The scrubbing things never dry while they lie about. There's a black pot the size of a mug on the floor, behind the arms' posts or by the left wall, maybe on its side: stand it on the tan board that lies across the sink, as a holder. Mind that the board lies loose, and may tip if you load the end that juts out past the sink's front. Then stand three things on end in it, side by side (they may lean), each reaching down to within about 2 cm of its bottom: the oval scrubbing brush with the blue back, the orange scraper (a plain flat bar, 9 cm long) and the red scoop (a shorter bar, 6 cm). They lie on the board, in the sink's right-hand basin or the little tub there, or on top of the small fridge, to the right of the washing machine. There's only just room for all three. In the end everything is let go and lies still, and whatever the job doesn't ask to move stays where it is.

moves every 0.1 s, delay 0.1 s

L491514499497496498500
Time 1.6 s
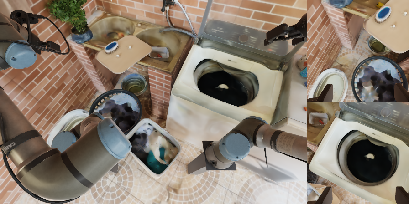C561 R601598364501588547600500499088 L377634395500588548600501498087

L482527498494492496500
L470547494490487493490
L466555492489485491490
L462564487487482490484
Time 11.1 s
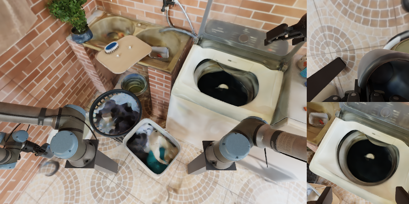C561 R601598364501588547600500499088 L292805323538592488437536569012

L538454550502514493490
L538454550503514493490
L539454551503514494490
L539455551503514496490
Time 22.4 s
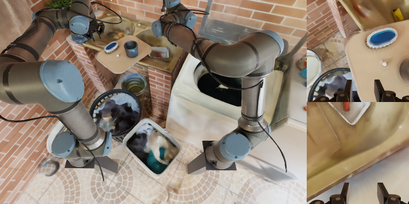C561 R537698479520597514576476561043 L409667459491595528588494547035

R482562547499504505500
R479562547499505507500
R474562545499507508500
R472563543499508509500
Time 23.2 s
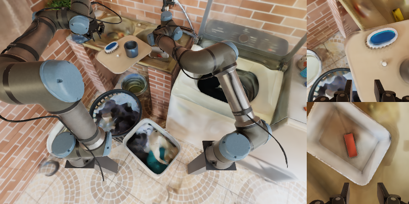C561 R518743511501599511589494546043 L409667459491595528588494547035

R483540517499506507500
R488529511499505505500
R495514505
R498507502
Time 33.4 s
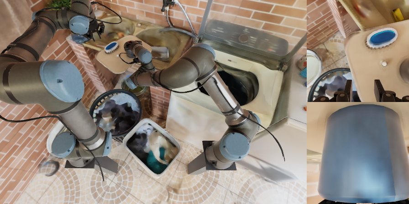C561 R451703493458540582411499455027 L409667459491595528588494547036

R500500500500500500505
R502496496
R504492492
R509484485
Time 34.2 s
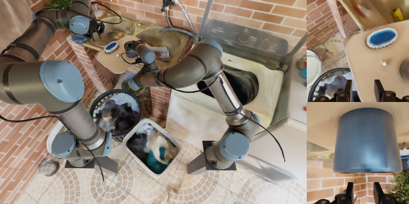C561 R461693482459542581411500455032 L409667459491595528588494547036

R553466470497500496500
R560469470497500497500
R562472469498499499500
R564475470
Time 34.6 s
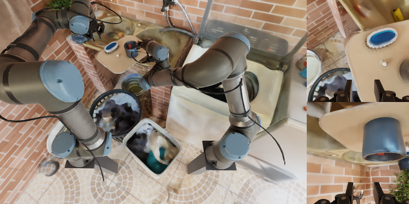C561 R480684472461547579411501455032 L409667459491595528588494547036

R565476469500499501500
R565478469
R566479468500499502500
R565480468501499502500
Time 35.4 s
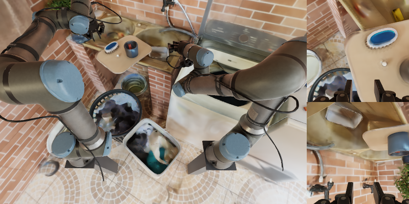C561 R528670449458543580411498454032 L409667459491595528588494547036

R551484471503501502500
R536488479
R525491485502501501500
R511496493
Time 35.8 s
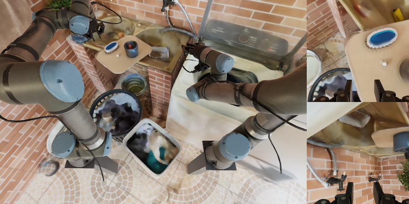C561 R543665440458540581411498455032 L409667459491595528588494547036

R505498496
hold
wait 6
L499508507500507499500
L499517513500515499500
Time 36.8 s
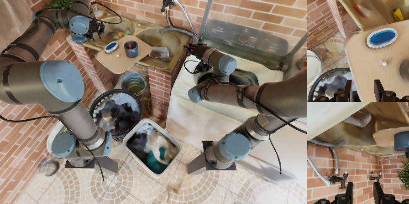C561 R544665439458539582411498455032 L409667459492595529589494546036

L497529522500524499514
L497534526501529499514
L496539530503533498522
L496540530504535498509
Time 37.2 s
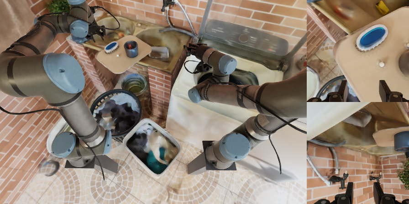C561 R544665439458539582411498455032 L408678469504595531599492512050

L495541530506535499518
L495541529507535499509
L495541528509534499518
L495541527510533500509
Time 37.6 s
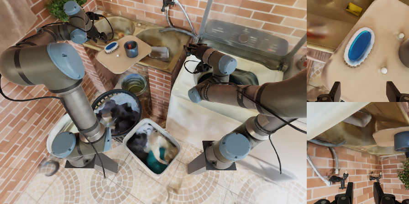C561 R544665439458539582411498455032 L407694481522591535592492462073

L496537524510530500518
L496534521510527500509
L497524515508519500509
L497517510506513501500
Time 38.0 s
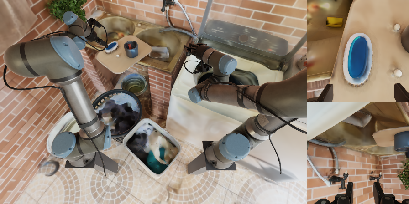C561 R544665439458539582411498455032 L406705488533587537576499435087

L499509504502506500500
L499505502
hold
hold
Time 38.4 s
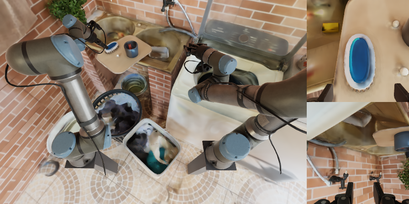C561 R544665439458539582411498455032 L405706489535586536573499432087

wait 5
L501505503
L503510506
L505516510
L507518511
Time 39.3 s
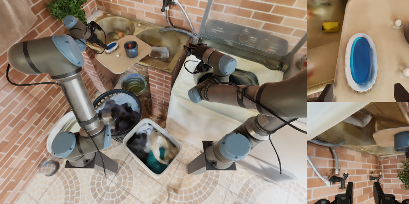C561 R544665439458539582411498455032 L406710491535586536573499432087

L507519511
L508519510500501500500
L507517508
L507516507
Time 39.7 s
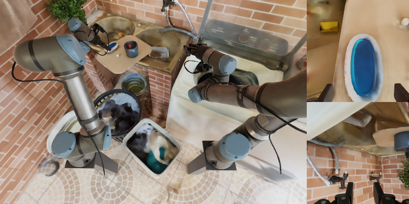C561 R544665439458539582411498455032 L409717494535586536572499431087

L505512505
L505511505
L503507503
L503505502
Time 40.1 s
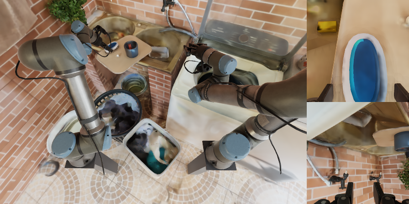C561 R544665439458539582411498455032 L410721496535586536572499431087

L501502501500500501460
L501501501500500501460
L500500500500500500460
L501500500500500500460
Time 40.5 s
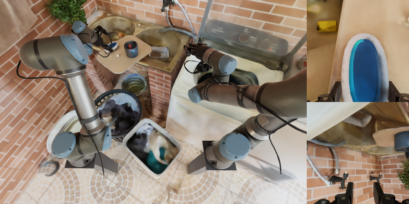C561 R544665439458539582411498455032 L410721496535587536572500431058

L501500499500500500460
L500500500500500500460
L500500499500500500460
hold
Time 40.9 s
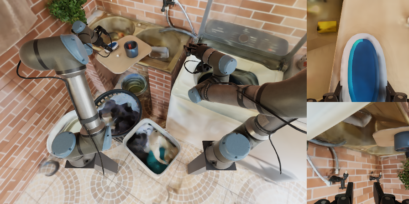C561 R544665439458539582411498455032 L410721496535587536572499431058

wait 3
L500493500
L500485500
L502471499502503503490
L503462499504505506490
L507455497507511513490
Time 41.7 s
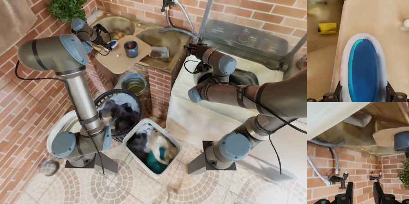C561 R544665439458539582411498455032 L411714496533587536570503429058

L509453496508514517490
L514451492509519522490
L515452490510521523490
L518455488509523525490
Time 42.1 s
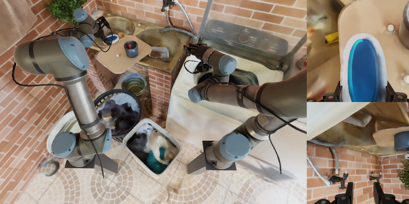C561 R544665439458539582411498455032 L416695492517590541545530416044

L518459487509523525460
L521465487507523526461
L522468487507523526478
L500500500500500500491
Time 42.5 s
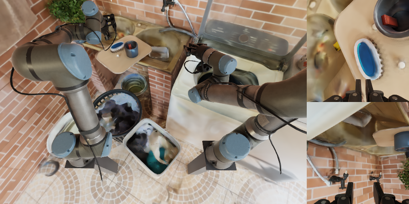C561 R544665439458539582411498455032 L422685488502589546511545412000

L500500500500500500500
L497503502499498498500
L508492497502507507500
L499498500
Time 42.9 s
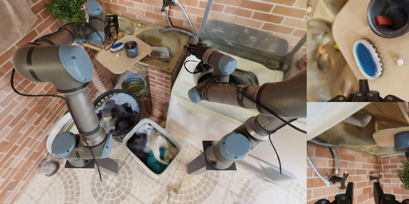C561 R544665439458539582411498455032 L422685488502589545511545411000

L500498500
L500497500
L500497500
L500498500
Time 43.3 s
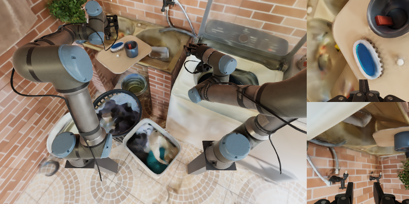C561 R544665439458539582411498455032 L422685488502589546511545412000

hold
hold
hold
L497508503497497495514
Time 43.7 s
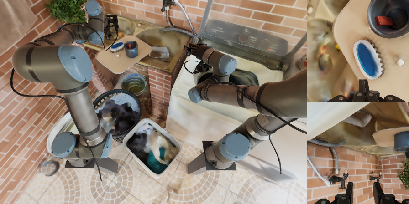C561 R544665439458539582411498455032 L422685488502589546511545412000

L495516505495494489511
L491527507491490482535
L491532507490489479523
L489535509488487476540
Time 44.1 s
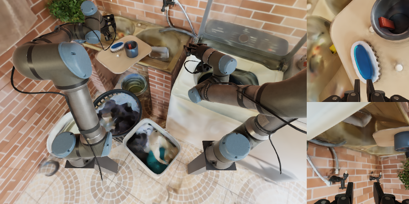C561 R544665439458539582411498455032 L419693491518591537531531410032

L489535509488486476535
L489532508488486477540
L490529507489488479535
L492521505492491485524
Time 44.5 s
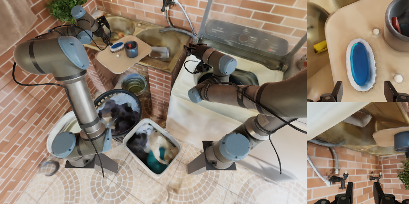C561 R544665439458539582411498455032 L416703493536588530549509414077

L494515504494494490511
L498507501497497496500
L499504501
L500502500
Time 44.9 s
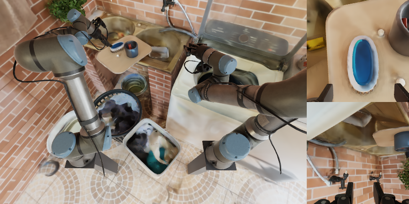C561 R544665439458539582411498455032 L415706494542586527554500416087

L500502500
L500502500
L500502500
L500502500
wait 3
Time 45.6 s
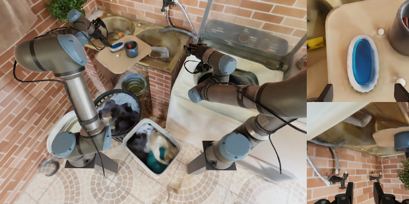C561 R544665439458539582411498455032 L415707494542587527554500416087

hold
L503505501
L505510503
L508517504
L509520504
L510520505
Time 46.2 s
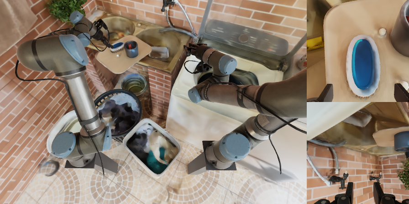C561 R544665439458539582411498455032 L417712496542586527554500416087

L509520505
L508518505
L507515505
L506512504
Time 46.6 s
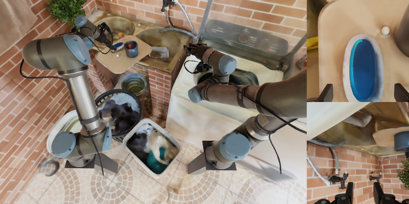C561 R544665439458539582411498455032 L420718497542587527554500416087

L505510503
L503507502
L502505501
L501502500500500499460
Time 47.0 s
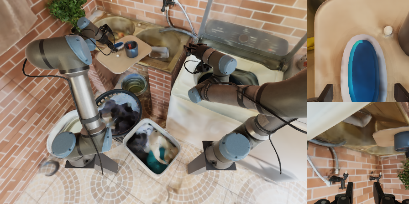C561 R544665439458539582411498455032 L422721498542587527554500416087

L501501500500500499460
L501500500500500500460
L499501500500500500460
L499501499500500500460
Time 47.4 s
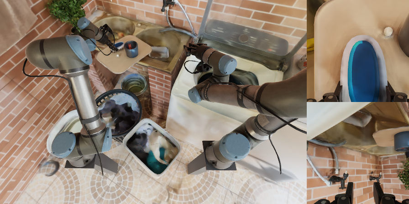C561 R544665439458539582411498455032 L422721499542586528554500416058

L499501499500500500460
L500501499500500500460
hold
hold
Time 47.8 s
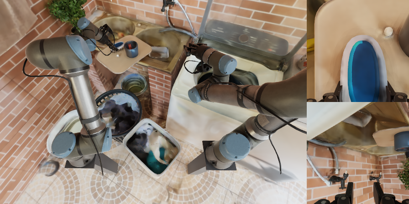C561 R544665439458539582411498455032 L422721499543586528554500416058

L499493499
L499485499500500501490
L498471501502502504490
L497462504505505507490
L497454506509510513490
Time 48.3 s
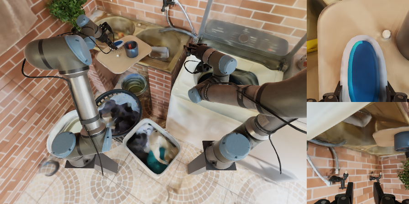C561 R544665439458539582411498455032 L421712499538588529551506414058

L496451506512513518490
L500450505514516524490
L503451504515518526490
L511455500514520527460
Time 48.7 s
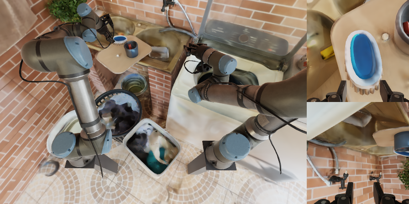C561 R544665439458539582411498455032 L421697501521590537531530410042

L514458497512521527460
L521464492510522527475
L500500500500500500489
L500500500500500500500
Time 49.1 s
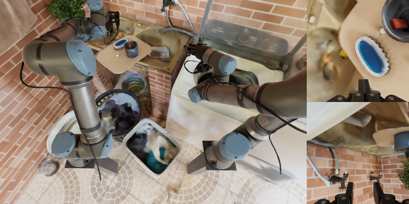C561 R544665439458539582411498455032 L426686499506589545499545411000

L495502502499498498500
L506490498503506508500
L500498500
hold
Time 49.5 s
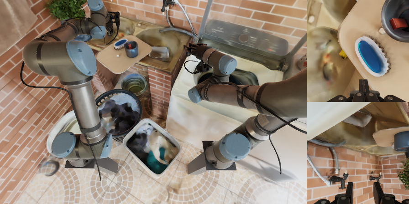C561 R544665439458539582411498455032 L425687500506589545502544410000

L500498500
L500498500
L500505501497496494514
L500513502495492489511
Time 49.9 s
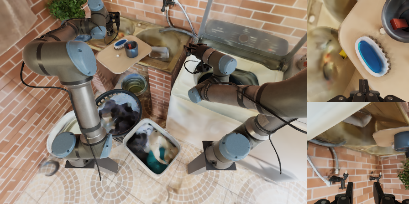C561 R544665439458539582411498455032 L425687500507590544504544410001

L500524505491485483535
L500530505490482481523
L500533506487479478540
L499534505487479478535
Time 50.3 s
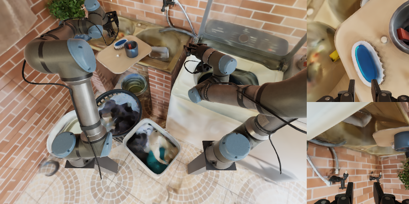C561 R544665439458539582411498455032 L425696502520591536532528409038

L500531506487480480540
L500528505488481482535
L500520504490486487524
L499515502493491491510
